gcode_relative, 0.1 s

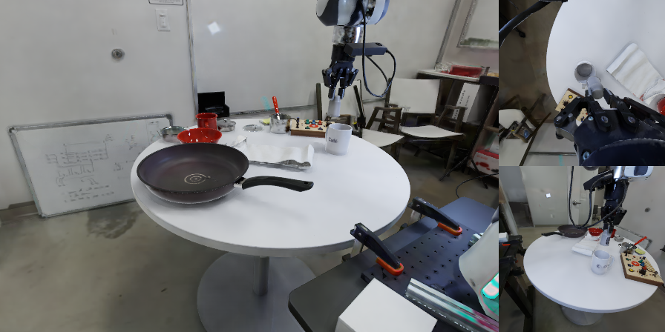R 616 -266 205, 3 -1 -100, 17 99 -1, 33. Camera -18 480 402, 75 -47 -45, -52 -85 2

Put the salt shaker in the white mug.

G91 G1 X-2.2 Y-2.9 Z-0.9 A0.0 B0.0 C0.0 S0.0
